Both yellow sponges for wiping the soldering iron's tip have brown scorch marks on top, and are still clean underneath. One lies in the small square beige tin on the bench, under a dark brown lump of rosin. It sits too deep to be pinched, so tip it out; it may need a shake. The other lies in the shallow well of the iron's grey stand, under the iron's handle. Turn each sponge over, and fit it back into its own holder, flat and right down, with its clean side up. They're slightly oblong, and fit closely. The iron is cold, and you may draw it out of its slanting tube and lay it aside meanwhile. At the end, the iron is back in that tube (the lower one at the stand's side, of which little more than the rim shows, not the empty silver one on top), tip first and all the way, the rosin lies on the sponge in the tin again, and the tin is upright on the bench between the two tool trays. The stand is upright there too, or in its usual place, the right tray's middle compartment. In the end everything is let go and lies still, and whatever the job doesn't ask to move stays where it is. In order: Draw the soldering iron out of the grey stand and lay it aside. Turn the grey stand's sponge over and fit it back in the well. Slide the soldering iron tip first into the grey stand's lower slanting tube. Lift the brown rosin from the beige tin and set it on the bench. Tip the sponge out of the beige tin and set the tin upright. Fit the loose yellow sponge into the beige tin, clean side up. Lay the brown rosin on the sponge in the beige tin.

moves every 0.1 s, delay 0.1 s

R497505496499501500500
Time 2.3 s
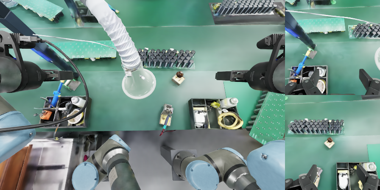C570 R577596300500587549600501498087 L423595301500587550600500499087

R493511492498502501500
R484526481494506502500
R478536474492509503500
R472547466489511503500
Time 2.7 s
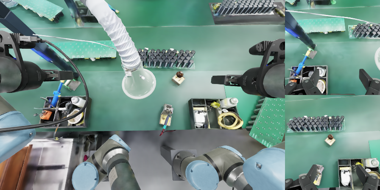C570 R573604294501590543600503492087 L423595301500587550600500499087

R470550463489511503500
R468553461488512503500
R468553462488512504500
R468553462488512504500
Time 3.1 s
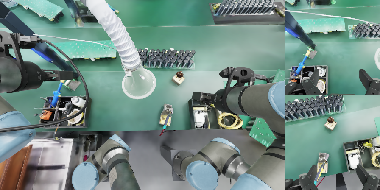C570 R561623281502596529597505477087 L423595301500587550600500499087

R468553461488512504500
R468552463489512503500
R469551466489512503500
R470549476490510502500
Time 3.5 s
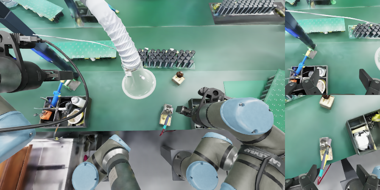C570 R550642268501599515592505462087 L423595301500587550600500499087

R471548485490509502500
R473546496492508501500
R474544501492508501500
R480534504494506500500
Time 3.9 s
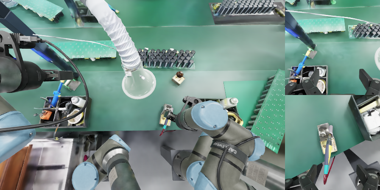C570 R540657264500600505588502453087 L423595301500587550600500499087

R486525503496505500500
R494511501
R498505500
hold
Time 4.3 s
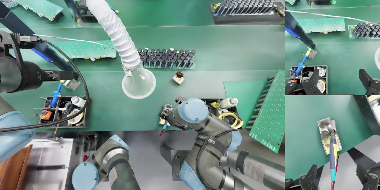C570 R536665265500600500585500448087 L423595301500587550600500499087

hold
R500505502499500500460
R500510503499500500460
R499521506500500500460
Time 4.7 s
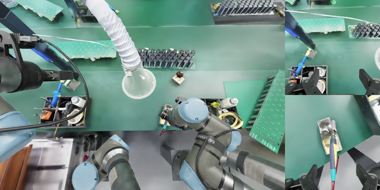C570 R536666265500600500585500448078 L423595301500587550600500499087

R499527508500499500475
R499530508500499500491
R500527505
R500521501
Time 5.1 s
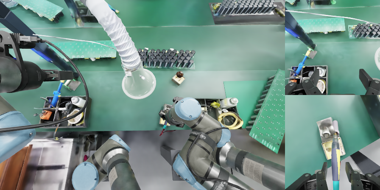C570 R535675268500600500586500449045 L423595301500587550600500499087

R501516500
R500508500500500500460
R500504500500500500460
R500500501500500500460
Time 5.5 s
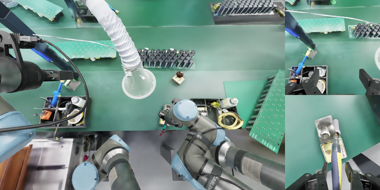C570 R535680268500600500586500449035 L423595301500587550600500499087

R500500501500500500473
R500500500500500500478
R500500500500501500478
R500500500500501500478
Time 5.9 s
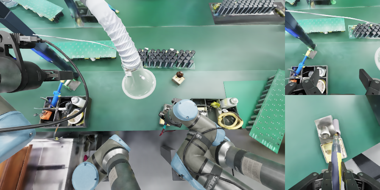C570 R535680268500600500586500449022 L423595301500587550600500499087

hold
hold
R497496495 L502507498499501497500
R494491490 L505514495497503495500
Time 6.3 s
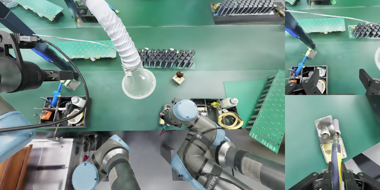C570 R535680268500600500585500448022 L423596301501587550600500499087

R488484482 L511533489493506488500
R486480478 L516546484491509483500
R487479476 L519560480488511477500
R491480477501499500490 L521564479488512475500
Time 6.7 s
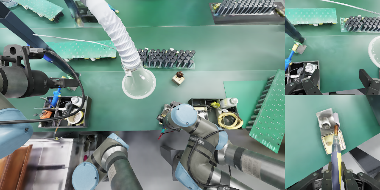C570 R532675261500600500585499448022 L428608297519589541598484491087

R514485484503495499490 L522567478486512474500
R536489489505492498490 L522566478487512474500
R547496505507488498490 L525563479487512475500
R542499516507486498490 L528561481487512476500
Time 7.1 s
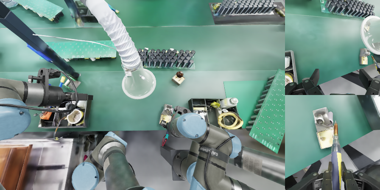C570 R540669256502600505590500455022 L437635288555581518583448482087

R532505539509482498490 L534556484487512477500
R526507553510480498490 L537553486488512478500
R522511564511478498490 L543547489489511479500
R521511564510478497490 L547544492489510480500
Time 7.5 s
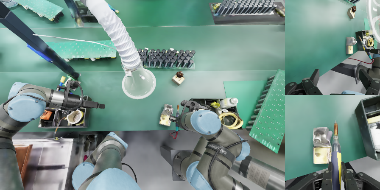C570 R550671270502599516597502475022 L448652283575566499565426481087

R520512563510478498490 L550540494489510481500
R519513562510479498490 L551540495489510482500
R512518558513480500490 L553534495491509484460
R505524554514481501490 L555529495492507486460
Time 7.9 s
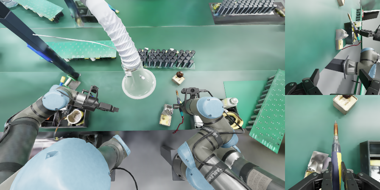C570 R557676296497595531600501506022 L468668281588543479541410487086

R497532549516482502490 L559518494495505490460
R494535547516483503490 L562511493496504493472
R493535536514487502490 L562504493498502496488
R495530528510490502490 L559502493498501497495
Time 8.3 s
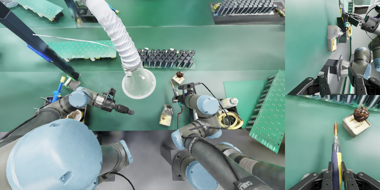C570 R556688313486587548596500527022 L490673278590532472531405490041

R497524513505495501490 L544501495
R499521506502498501490 L530500496
R500517500 L513500498
R500516500 L506500499
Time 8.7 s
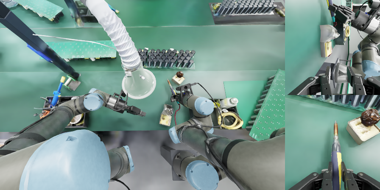C570 R555696317483584551595500531022 L503674276591531471529405490041

R500509499500500500534
R500504499500500500534
R500500500500500500534
R500499500500500500524
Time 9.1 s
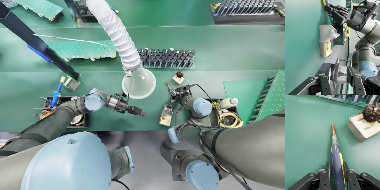C570 R555699317483585551595500531037 L503674276591531471529405490041

R499499500500500500512
R500500500
hold
hold
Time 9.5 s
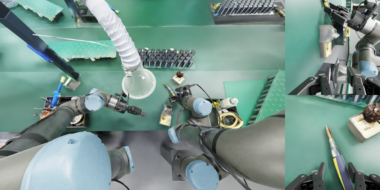C570 R555699317483585551595500531055 L503674277591531471529405490041

hold
hold
R500492499
R500484499499500500500
R500468494496503500532
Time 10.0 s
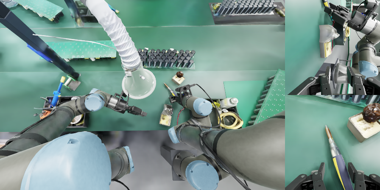C570 R556696316483585550595500531055 L503674277591531471529405490041

R500459490494505501532
R496456473488511501530
R493463459482516501517
R488469446477521500505
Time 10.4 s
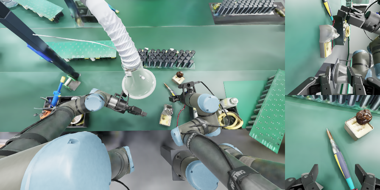C570 R555684310487590542597504523084 L503674277591531471529405490041

R488472443476522500500
R481482442477521499500
R475491442480519498500
R469504446483516497500
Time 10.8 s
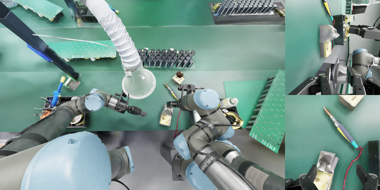C570 R548675287496599513599505491087 L503674276591531471529405490041

R468510449486515497500
R474524466491510498500
R482535479495505499500
R490535493
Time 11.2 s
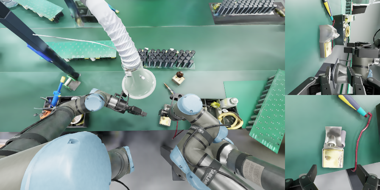C570 R539681274500600501597501478087 L503674276591531471529405490041

R493527497
R497513500
R499506500
hold
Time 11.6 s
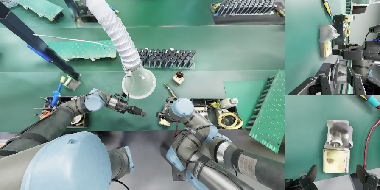C570 R536689272500600500597500477087 L503674276591531471529405490041

hold
R502505503500501499485
R503510507500501499485
R504516512500502500486
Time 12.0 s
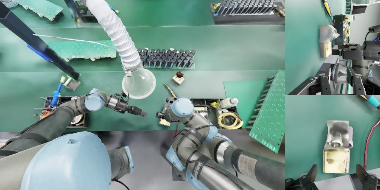C570 R537691273500600500597500476071 L503674276591531471529405490041

R505519514
R504516509
R502512504
R500505500
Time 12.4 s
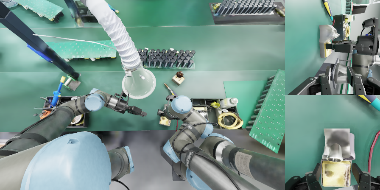C570 R538696277500600500597500475072 L503674276591531471529405490041

R500503500
hold
hold
R500500500500500500488
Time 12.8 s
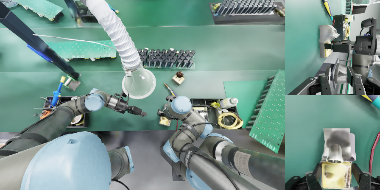C570 R538697277500600500597500475072 L503674276591531471529405490041

R500500500500500500488
R500500500500500500489
hold
R500498500504500499500
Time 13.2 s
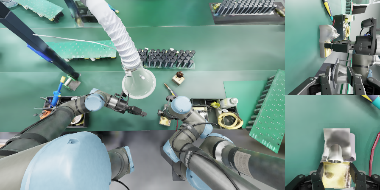C570 R538697277500600500597500475060 L503674276591531471529405490041

R500496499509500497500
R499494499513500496500
R499493499514500496500
R499493499514500497500
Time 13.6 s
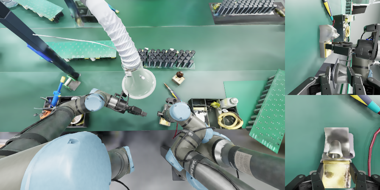C570 R538695277503599511597499476060 L503674276591531471529405490041

R500494499515500497500
R500495499514501497500
R500495499513501497500
R500495501511500497500
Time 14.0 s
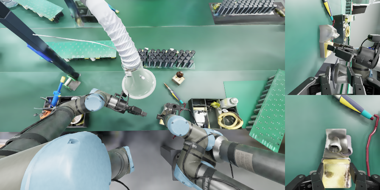C570 R538693276507596529597500475060 L503674276591531471529405490041

R501496504510500497500
R502499505504500499500
R502501505498500500500
R501502503496500501510
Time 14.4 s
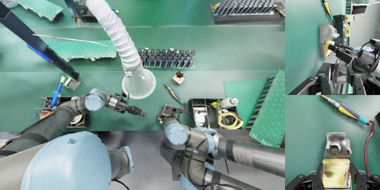C570 R538692277510592537597500475060 L503674276591531471529405490041

R499500501499500500510
R497506492497500501509
R496512485493500502500
R497511487493500502500
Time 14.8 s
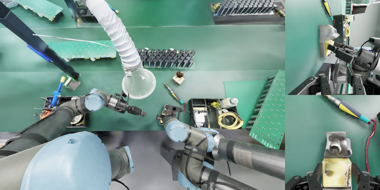C570 R537694275508594532597500475070 L503674276591531471529405490041

R499504494
hold
hold
hold
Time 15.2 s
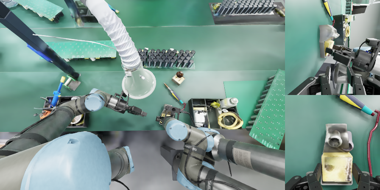C570 R537695274507595529597500475070 L503674276591531471529405490041

hold
R500500500500500500486
R500500500500500500486
R500500500500500500488
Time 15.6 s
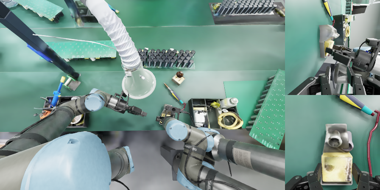C570 R537695274508595529597500475062 L503674276591531471529405490041

hold
R500494500
R500487500
R497480501501495500500
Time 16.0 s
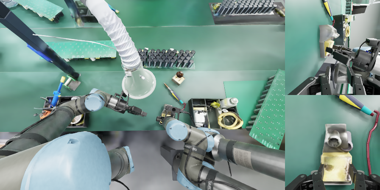C570 R537695274508595529597500475056 L503674276591531471529405490041

R494479501501490500500
R489484500500480500500
R486489499500474500500
R485492499500470500500
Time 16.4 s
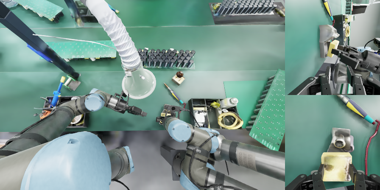C570 R535688274503595530600500491056 L503674276591531471529405490041

R485492499500470500500
R485493499500470500500
R484492499500469501500
R484492499500469501500
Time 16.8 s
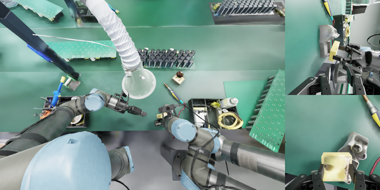C570 R529686273492595529596500529056 L503674276591531471529405490041

R485493499500469500500
R484493499500470500500
R485492499500470500500
R484492499500470500500
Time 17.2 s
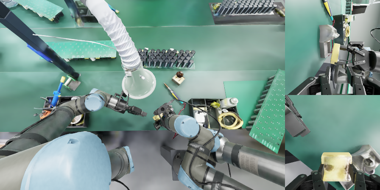C570 R524683273481595524577500563056 L503674276591531471529405490041

R484492499500469500500
R485492499500470500500
R485492499500470501500
R489494499500477501500
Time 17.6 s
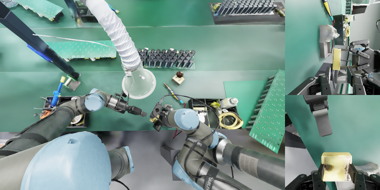C570 R518680272473595513544500590056 L503674276591531471529405490041

R491496500500484500500
R496497500500493500500
R498499500
hold
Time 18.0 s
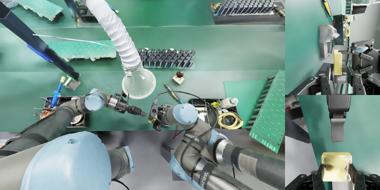C570 R516679272471595509531500595056 L503674276591531471529405490041

hold
hold
L505502498
L510504496
L519508494499501500500
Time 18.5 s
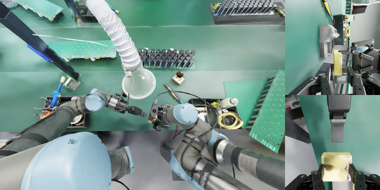C570 R516679272471595509531500595056 L505674276591531471530405490041

L524510492
L527510491
L526509491
L522507494
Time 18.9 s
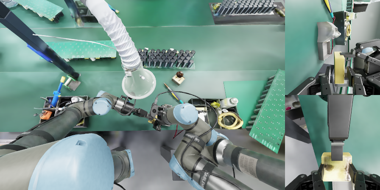C570 R516679272471595509531500595056 L513678273590531470529405491041

L518506495
L509503497500500500474
L504501498500500500474
L500500500500500500476
